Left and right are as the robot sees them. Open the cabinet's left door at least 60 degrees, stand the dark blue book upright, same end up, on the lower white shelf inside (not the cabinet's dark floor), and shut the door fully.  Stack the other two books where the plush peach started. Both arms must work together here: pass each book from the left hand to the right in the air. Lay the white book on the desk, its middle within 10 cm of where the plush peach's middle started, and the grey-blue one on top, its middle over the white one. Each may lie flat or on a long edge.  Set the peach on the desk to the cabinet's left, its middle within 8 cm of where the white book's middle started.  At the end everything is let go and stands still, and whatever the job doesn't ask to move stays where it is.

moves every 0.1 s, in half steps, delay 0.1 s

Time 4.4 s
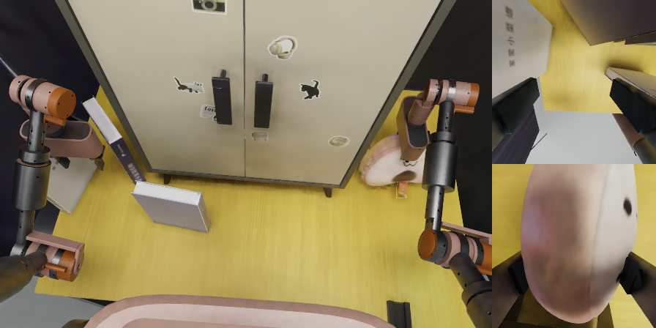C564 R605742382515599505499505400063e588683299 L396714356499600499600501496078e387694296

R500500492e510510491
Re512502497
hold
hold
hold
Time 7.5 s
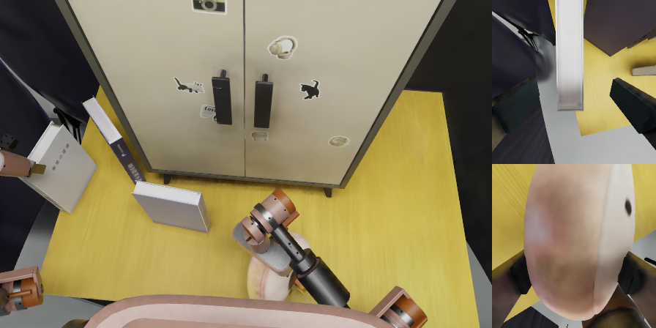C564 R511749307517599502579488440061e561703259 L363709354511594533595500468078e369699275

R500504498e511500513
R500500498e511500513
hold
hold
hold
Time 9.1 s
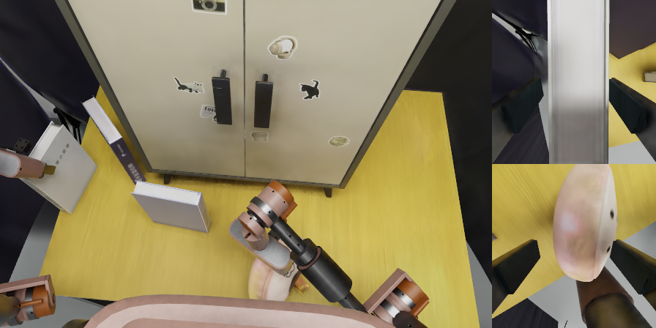C564 R508734306512599503580492441078e563700268 L363723359512593535595499469050e374703271

R481432511510490530500e531500524 L500500500500500500460
R483456513512490533500e551510517 L500500500500500500465
R493478516512490533500 L500500500500500500466
R493490514512490535500 L500500500500500500466
R497500512510490536500 L499482484506502494466
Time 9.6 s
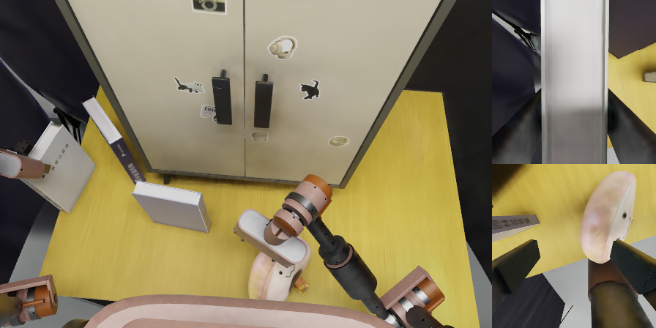C564 R503723309485598512584519449078e571702269 L363723359512593535595499469035e375703270

R497502512510492534500e579524474 L500464470511504487490e513508483
R499502512510492534500e583520472 L492472456521508479490e520516459
R501500512512490533500 L483486449529510472490
R503496512510492534500 L477500445530508470490
R505494510510492534500 L473506445528508468490
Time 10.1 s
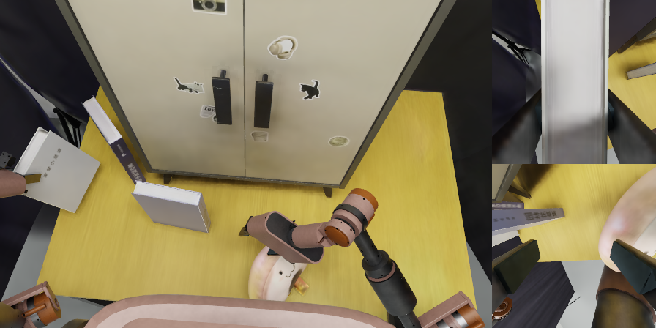C564 R501722313450585519576553463078e590708258 L361718349533580550590489459035e378706260

R505490510510494534500 L476504433524510463490
R507490510510494534500 L486500423522512459490
R511486509510494536500 L511480405504512456490
R511480509508494536500 L536466392483514453490
R514476507508496534500 L557450397468518462490e484494507
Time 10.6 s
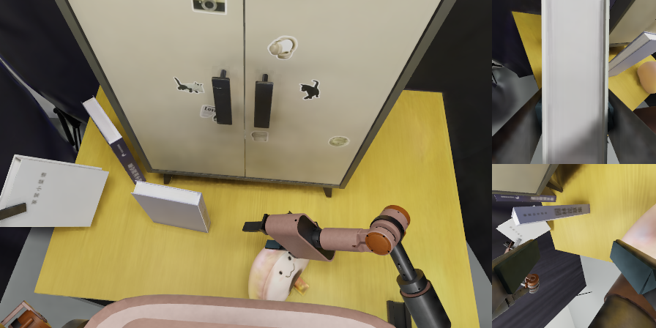C564 R502717315424562521557578476078e605710243 L363715327566556550575459448035e377707250

R516470505510498534500 L569444404456518470490e489496523
R520464501512500533500 L588438423454518472490
R522460497512502533500 L599440441454516472490
R522456493512504533500e510496429 L614448468460516472490
R522452491514504533500e500494428 L624454487466514470490
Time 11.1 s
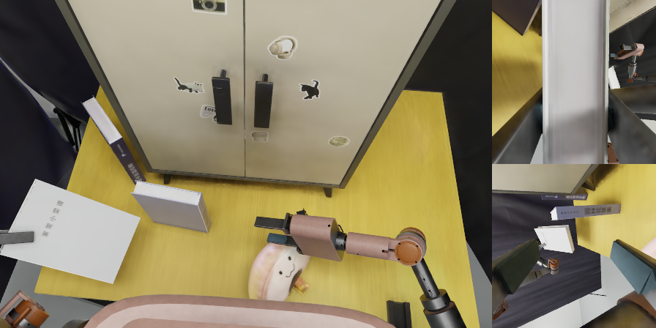C564 R506706315409533526531594488078e612709229 L386701308585550517552421467035e380707254

R521450489514506531500 L628464505472510467490e558510507
R521452489512506529500 L631470517476508467490e568510500
R519460489509506526500 L630476527476504469490
R518464491505506522500 L630478535480502469490
R512470491505504518500 L630480543482502469490
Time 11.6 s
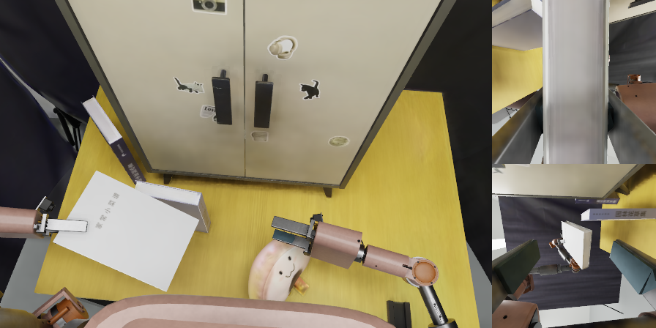C564 R511694312406506532506600499078e611707214 L419694313596526503526404487035e397709257

R510474493507504514500 L629482547484500469490
R506488496502502508500 L617486546487500473490e559498483
L602490543489500477490e531502474
L578496532491500482490
L561496525493500486490
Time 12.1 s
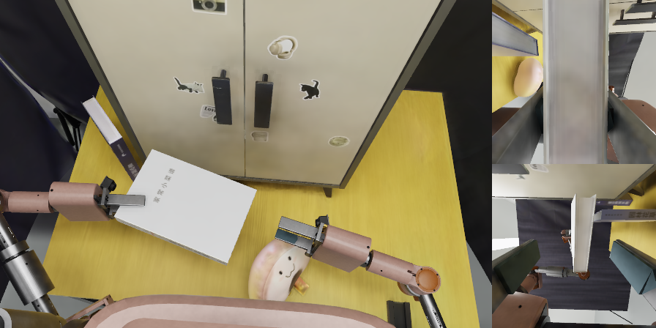C564 R512691311406499534500600502078e610707210 L447691324600505502505400498035e413709257

L533496514498500492490e501502488
L512496503e483506485
hold
hold
hold
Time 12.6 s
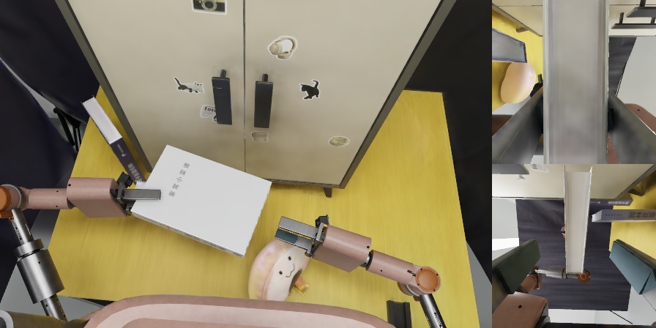C564 R512691311406499534500600502078e609707210 L451691326600501502501400500035e414709255

hold
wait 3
R469500512500502500484
R435500524500502500484
R419498526500500500495
R419496528
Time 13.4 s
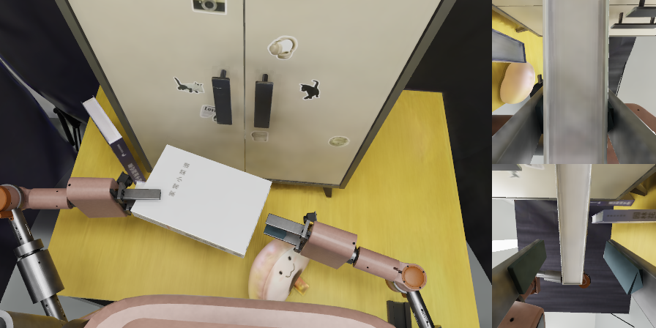C564 R502692315406500535500600501063e603709213 L451690326600501502501400499035e414709255

R435496522500502502500
R449498517e451504515
R472500507500500500460
R492498502500500500460
R500500502500500500460
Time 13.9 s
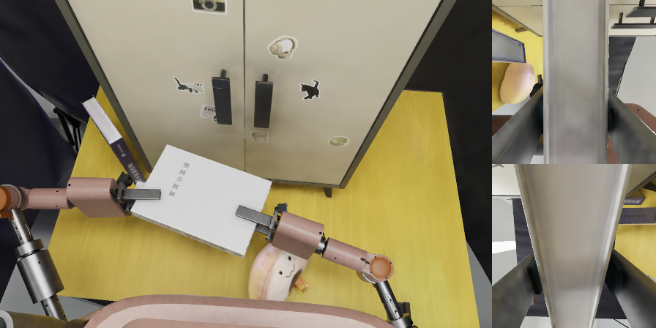C564 R491691318406499535499600501034e593710218 L451691326600501502501400499035e414709255

R500500500500500500466
R500498500500500500466
R500500500500500500466
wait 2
L500500500498500500514
L500500500500500500514
L500500500500500500510
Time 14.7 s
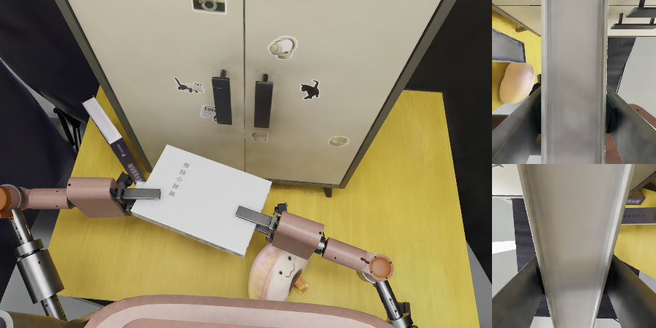C564 R491692318406499535500600501035e594710218 L451690326600501502501400500049e414709255

hold
hold
hold
R534504490 L480500501502500500529
R565508478500502500490 L460500500502500500529
R597520471498508502490 L442502501506502502510e416508495
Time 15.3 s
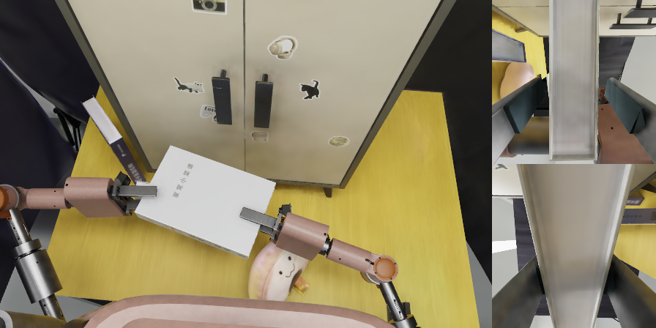C564 R498692317407499536499600502035e597709213 L447690326600501502501400499077e409709256

R614526464498512504490 L432504504510502503500e398506495
R626534461498514504490 L428510508521508511500
R628538461498516504490e524456397 L431510516531512514500
R626542461496516504490e509454403 L453510523535514516500
R626542461496518504490 L471510524539514518500
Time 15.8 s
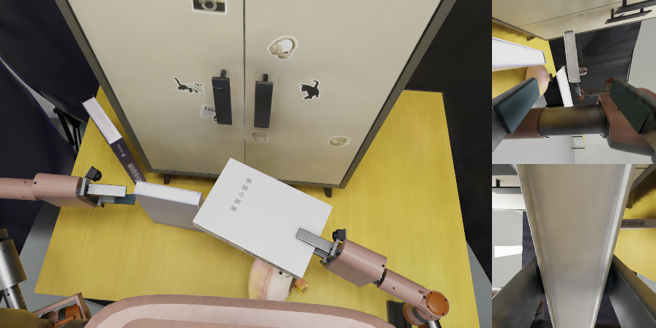C564 R528699307412495547496600503035e607700192 L431692329599509495508403476077e392708262

R628542465496518504490 L481510523539516518500
R628542467496518504490 L485512521537516516500
R631544469498518504490 L487514521539516516500
R631544473498518504490e494476466 L487516521539516514500
R629544485496520502490e495486480 L489516521537516514500
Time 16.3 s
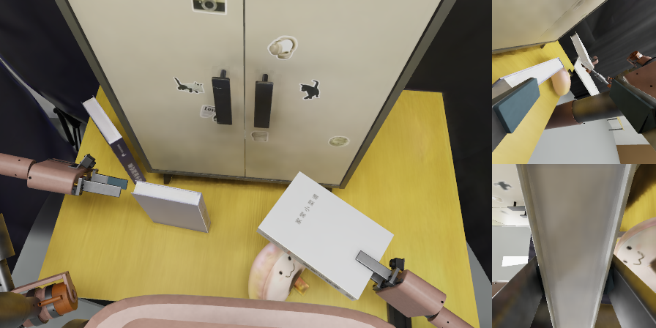C564 R561710299420492560493600503035e610691178 L428695334596527488514422440077e384704272

R632544493496520500490 L489518519537518514500
R630544505496520498490 L491520519539520514500
R633544515494520498490 L491522519539520514500
R624540537492518496490 L491520515537520514500
R621538556492518492490e520524545 L489522515537520514500
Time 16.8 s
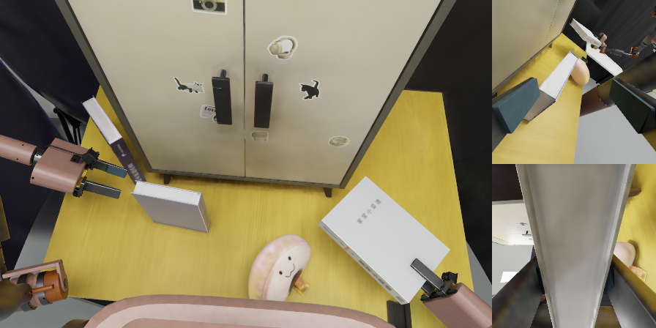C564 R594721302432497574494600499035e614691180 L425701339589543484509451413077e379701278

R606534578493518488490e519532559 L489522515537522512500
R593532593491518488490 L491522515537524510500
R572530608491514490490 L491520513535522510500
R557528621491510490490 L489520511533522512500
R535526628491506490490 L490516509529520510500
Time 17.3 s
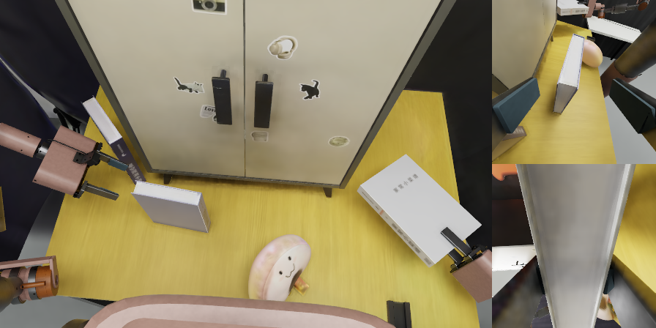C564 R615730323443508582502600492035e620697195 L423706342581556483494480402077e375699281

R519524631491506490490e512534608 L492514508524516507500
R507524636491504490490e502532614 L494512508520512505500
R499524634493502490490 L494510506516510505500
R495534632493502490490 L496506502508506504500
R493548623492502492490
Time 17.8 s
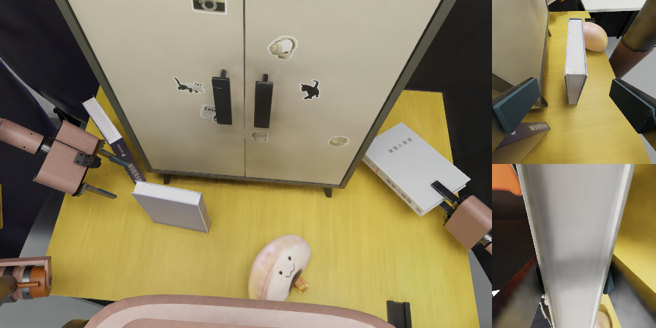C564 R619737357448519583510598483035e624704222 L421709344576564485481499402077e372698282

R493556597494502494490
R496562566
R496556538
R497546522498500500490
R499536512
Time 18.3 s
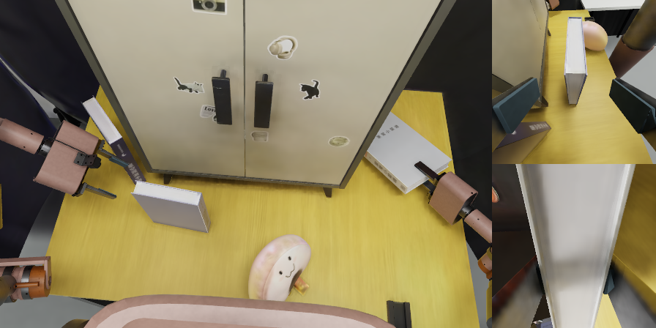C564 R618753376450525583514597479035e622705245 L421709344575564485481499402077e372698282

R498528506
R500514502
hold
hold
hold
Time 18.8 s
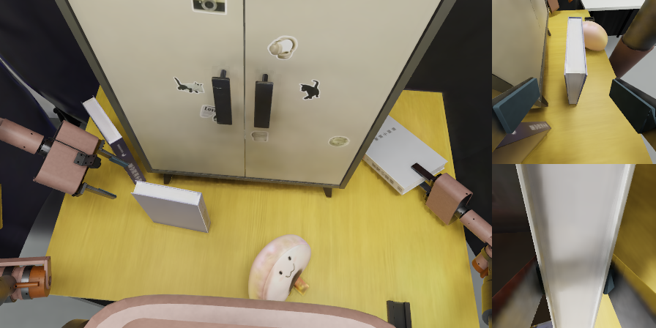C564 R618757376450525583514597479035e621705248 L421709344575564485481499402077e372698282

hold
R500500500500500502540 L526520495500500500491
R498500500500500500540 L551542489500500500491
R500500500500500500533 L563552485
R500500500500500500509 L565552484
R502510496488502493500 L551542487
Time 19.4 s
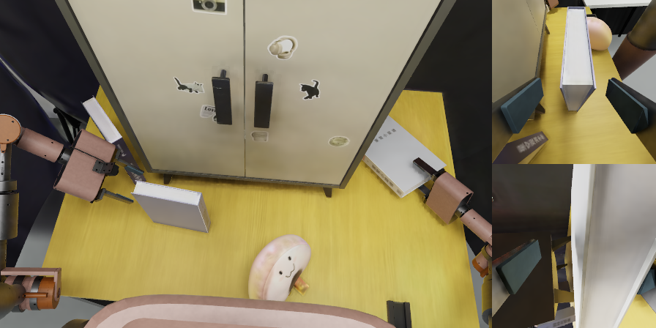C564 R618756377449524583514597480077e623704248 L432718342575564485482499402069e377701278

R504516494475502485500 L540532490
R503518490469498478500 L522518493500502500460
R507520486467498476500 L508504496500502500460
R513522475465498474500 L500500500500500500460
R520520467465496474500 L500500502500500500465
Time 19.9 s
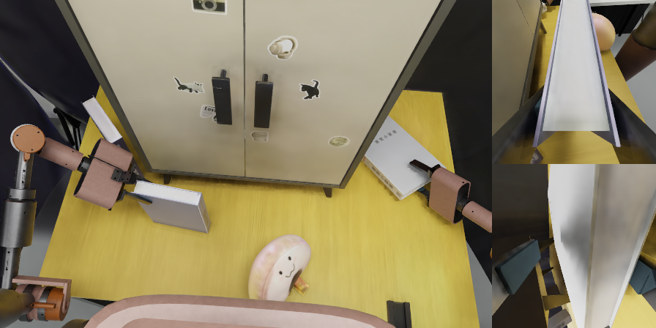C564 R619761374457555572526584451077e631702241 L438722341575564485480500402034e381703275

R533490448481496481500 L500500500500500500467
R543456436495498490500 L500500500500500500467
R512436433504494502500 L496474492490492495467
R475422441512490507500 L491446484481486489490
R431424446515486511500e488502433 L499448478469476478490
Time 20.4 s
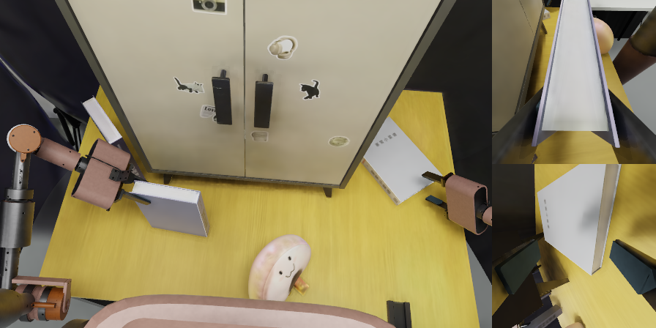C564 R622750360457560567532580450077e641697230 L436718338578561484486492401034e382704273

R401436445515482511500e473510441 L509462475458468470490
R385442450515480511500 L513474475452464469490
R381448450513480511500 L515480477452464469490
R379448452513480511500 L517482477452464467490
R381450452513480511500 L515482477452464467490
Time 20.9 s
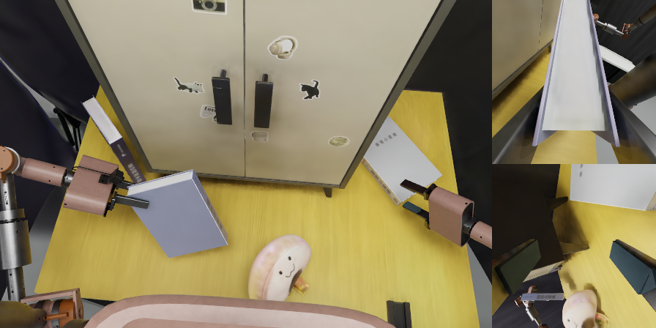C564 R594734347440547565532589466077e635699217 L439710333595531492509451413034e391708262

R379450450513480511500e450518471 L515482477452466465490
R379450450513480511500e444520473 L515482477452466465490
R381450452513480511500 L515484479452466465490e539506406
R381448452513480511500 L515484479452464465490e534500394
R383448450513480511500 L515488477452466465490
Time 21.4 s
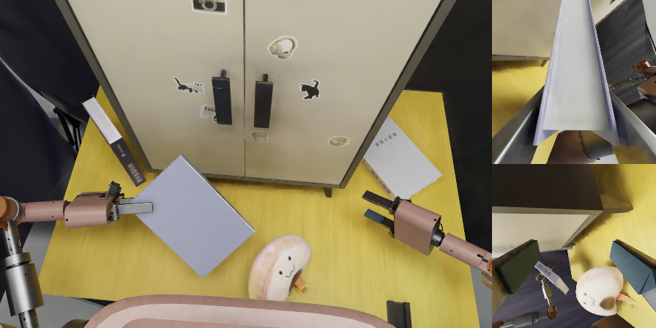C564 R563721335425533557528594483077e624702210 L443706328599502516510415449034e404710241

R383448450515482511500 L515486479454468464490
R381448448513482513500e437514483 L515486483458470466490e547480399
R381448448513480513500e435516487 L513488485460470468490e533476398
R381446448513480511500 L511492483469478476490
R381444448513482511500 L509492487477484481490
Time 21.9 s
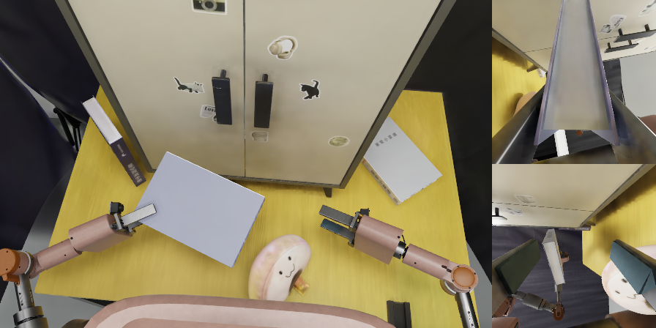C564 R533708322413518546520598499077e611705207 L446704323589487544493401485034e413706219

R391450452513482511500 L504494496489492491490e486490457
R404456457511484509500 Le452498467
R426466466508488508500e454506498 L502500496
R440470473508490506500e458504498
R469486488502496504500 Le469500486
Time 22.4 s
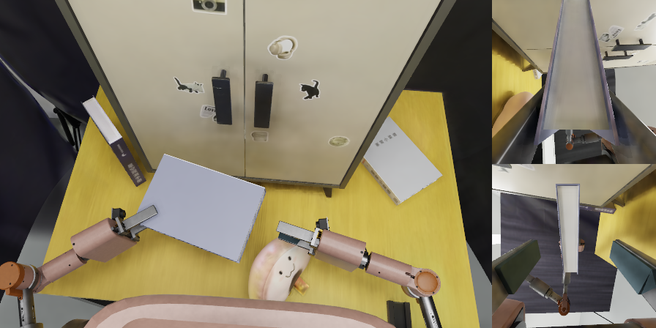C564 R512698312407508536512599510077e601707207 L447703323587485548489401489034e412704212

R490496497 Le469500488
hold
hold
hold
hold
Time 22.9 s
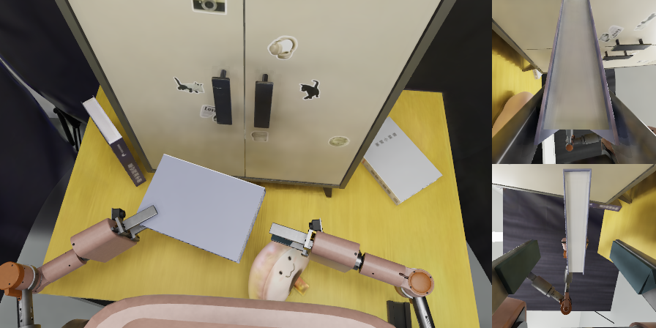C564 R509697311406506535511599511077e599707207 L447703323586485548489401489034e409704210

hold
hold
hold
hold
hold
R469502512500500498485
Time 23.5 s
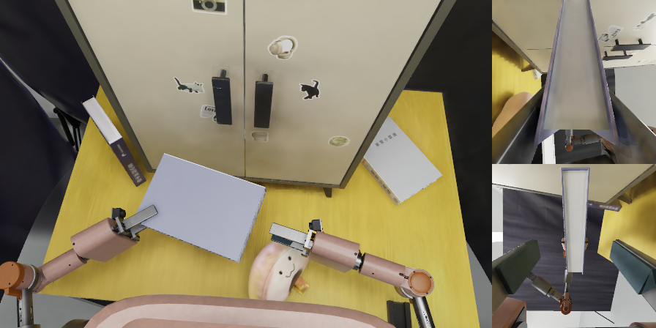C564 R509697311406507535511599511077e597708208 L447703323586485548489401489034e409704210

R437504523502498498485
R421502526502498500494
R421502528
R437502521
R451500517502498500500
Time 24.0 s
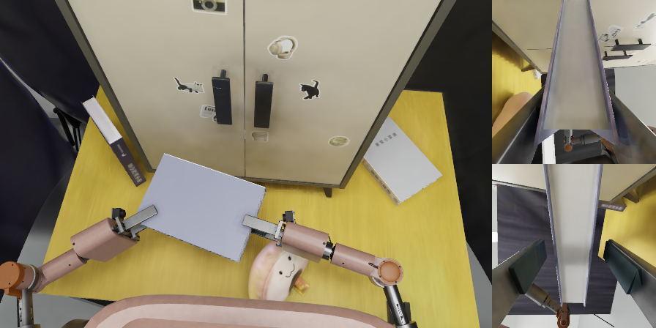C564 R493699317406507534512599511063e589709214 L447703323586485548489401489034e409704210

R472500509502498500460
R490498505500500500460
R498500500500500500460
R500500500500500500467e516502507
R502498502500500500467e516502507
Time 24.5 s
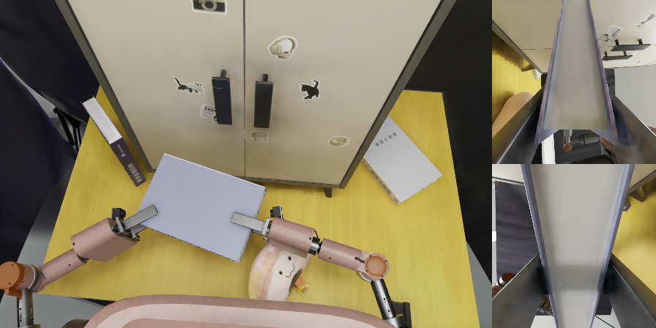C564 R489699318406507534512599511034e586710217 L447703323586485548489401489034e409704210

R500500500500500500467
hold
hold
L500500500500500500515
L500500500500500500515
L500500500500500500510
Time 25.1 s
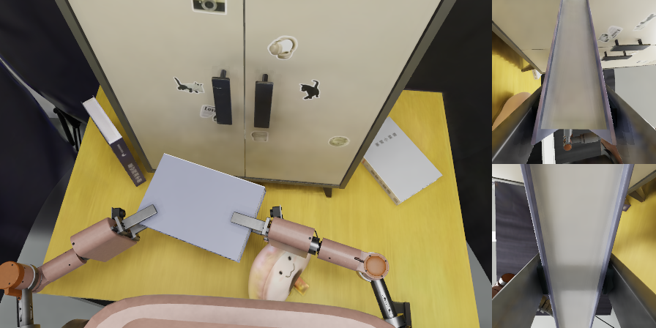C564 R489699318406508534512599511034e587710217 L447702323586485548489401489049e409704210

hold
hold
hold
R533500488500502502490 L481506489498500500529
R567502476500504504490 L465508480500500502529
R602516464496512506490 L458520472501508510511e413494479
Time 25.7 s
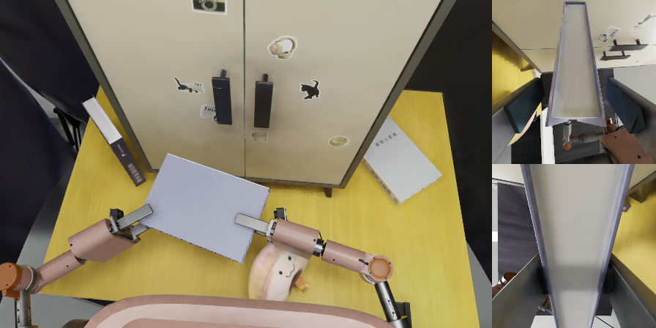C564 R493698317406506535511599512034e589709213 L445703322586485548488401489072e406704210

R620524458495516510490 L462526468499516516500e391494486
R628530453493520512490 L495530476499522524500
R632534453491522515490e510448383 L522530491501524528500
R630538453491524517490e492444396 L540526502501526528500
R632538453491526519490 L550522507501528528500e453514563
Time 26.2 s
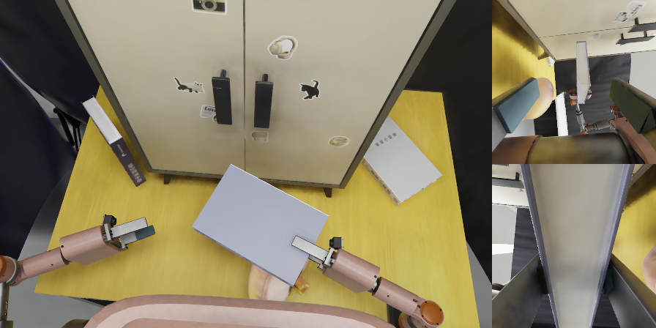C564 R528705305414497551500600507034e598699187 L444711317595504531507401490077e388705213

R632540455491524517490 L557520509504528530500
R632538459491524517490 L559520509504526530500
R635540469491524515490e486470463 L556518507504524530500
R637540475491524515490e487482479 L558518505504526530500
R636538491493522510490 L558516505504526530500
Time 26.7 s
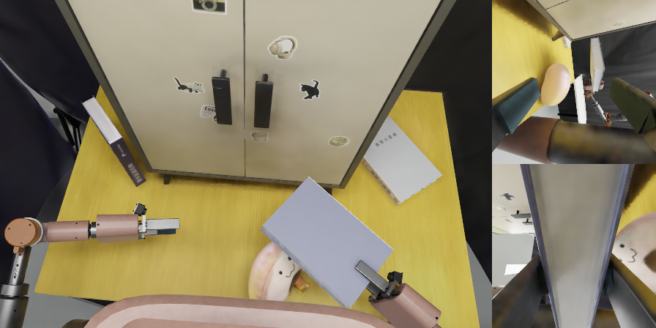C564 R562715296428489569486599501034e598690174 L459716319595530509531406485077e382708232

R638536503492522508490 L558514505506524530500
R637536521492518504490 L558512503506524530500e522508583
R636534535494516502490 L556512501506522530500e530504582
R625530555496512496490e539534556 L554510499505520528500
R618528572494510494490e544536568 L554510497505520528500
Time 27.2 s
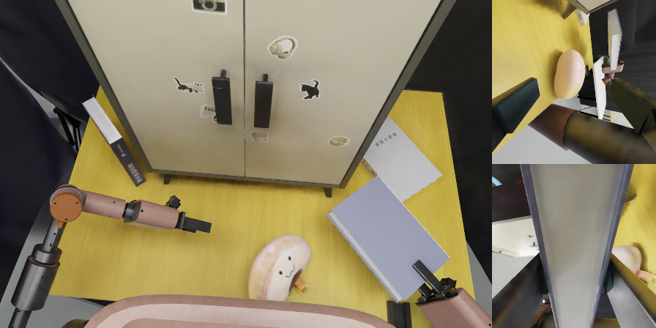C564 R596724302440492580483598497034e606693180 L473721319583555492551418474077e385709253

R607522590493508490490 L552508495505520528500
R596520601493508488490 L552508495505520528500
R580516618493506484490 L550508493505518528500
R565514627493504484490 L550506493507518528500
R541508632493500482490e540526610 L548506493507518526500
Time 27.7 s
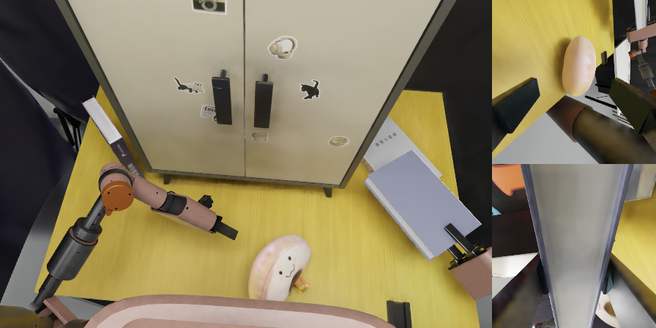C564 R619730330446504584493599490034e619700201 L485724317564575483565435461078e395707272

R525508637493500480490e532522614 L548504493505516526500e534472578
R515514639495500480490 L546504492505516528500e532466580
R511526638493498480490 L544506492507518528500
R506542610495498484490 L544506492507516526500
R504554582497498488490 L544504492507514526500
